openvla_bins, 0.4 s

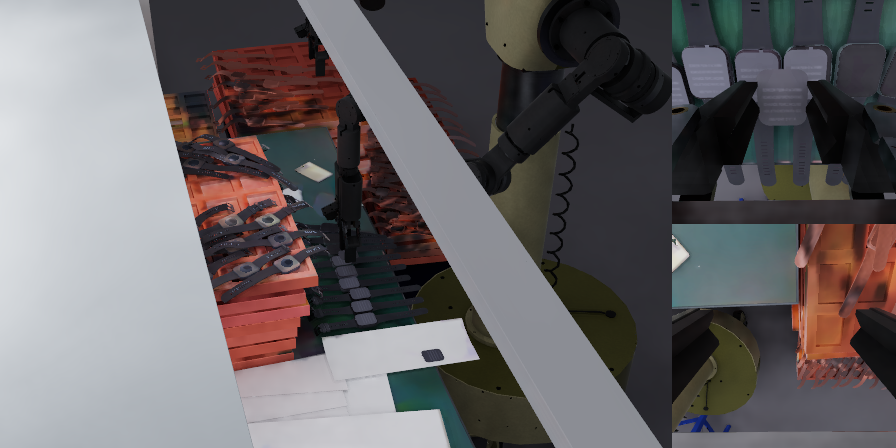R -49 -400 2595, -1 81 59, -20 -58 79, 78. L 25 56 2191, 0 82 57, -22 -56 80, 32. Base. Camera 1364, 0 -82 -58

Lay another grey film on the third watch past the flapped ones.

128 128 128 128 128 128 255 110 108 165 128 128 128 96 128 128 128
